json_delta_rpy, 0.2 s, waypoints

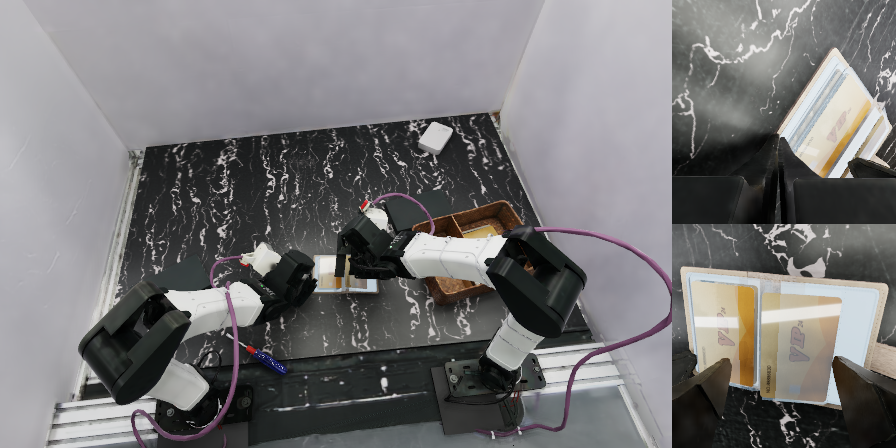R 266 -41 38, 51 23 -83, -3 -96 -29, 77. L 252 69 18, 63 -18 -76, 49 -67 56, 0. Camera -143 26 891, 54 -4 -84, -10 -99 -2

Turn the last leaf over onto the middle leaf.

{"right": {"position": {"x": 2.9, "y": -3.1, "z": -4.2}, "rotation": {"roll": -0.8, "pitch": -1.0, "yaw": -0.2}, "grip": 0.86}, "left": {"position": {"x": -1.9, "y": 4.0, "z": -7.8}, "rotation": {"roll": 1.0, "pitch": 1.3, "yaw": 0.0}}}
